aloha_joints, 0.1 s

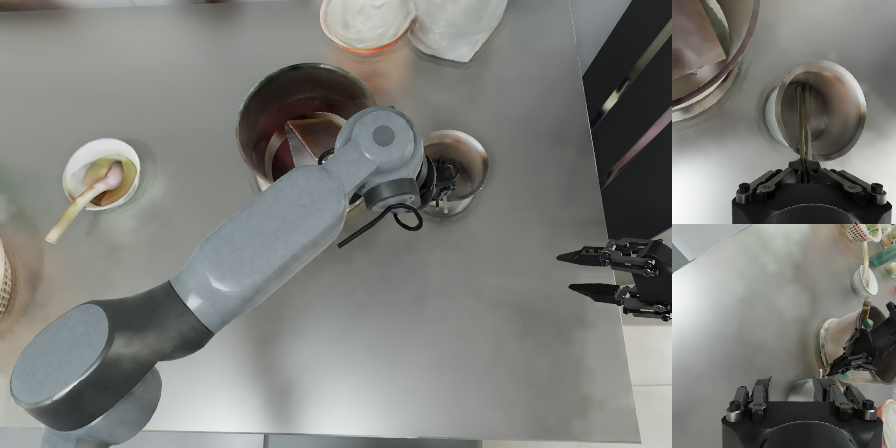R joints 18 7 -59 98 12 35 -50, 474 -257 232, 26 66 -71, 63 44 64, 49. L joints -10 -83 47 -56 -148 27 -64, 623 -106 124, 22 -30 -93, 23 -91 35, 5. Camera 320 -7 878, 32 7 -94, 1 -100 -7
[-0.180, -1.444, 0.827, -0.980, -2.592, 0.466, -1.121, 0.05, 0.308, 0.118, -1.029, 1.703, 0.211, 0.608, -0.867, 0.54]

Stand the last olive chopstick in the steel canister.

[-0.179, -1.441, 0.826, -0.986, -2.592, 0.456, -1.124, 0.25, 0.308, 0.118, -1.029, 1.703, 0.211, 0.608, -0.867, 0.55]
